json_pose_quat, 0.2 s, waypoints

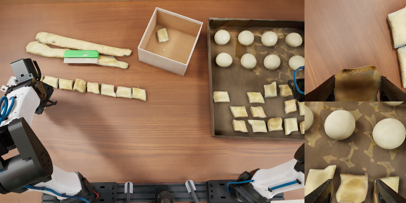R 352 -477 85, 63 9 -77, 13 -99 -1, 48. L 319 429 50, 18 36 -91, 92 -39 3, 44. Camera 38 27 919, 29 0 -96, -2 -100 -1
{"right": {"position": [0.352, -0.477, 0.085], "rotation": [0.026, -0.940, -0.061, -0.335], "gripper": 0.048}, "left": {"position": [0.319, 0.429, 0.050], "rotation": [0.100, -0.814, -0.543, -0.180], "gripper": 0.044}}

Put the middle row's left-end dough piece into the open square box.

{"right": {"gripper": 0.049}, "left": {"position": [0.319, 0.422, 0.052], "rotation": [0.100, -0.814, -0.543, -0.181], "gripper": 0.042}}
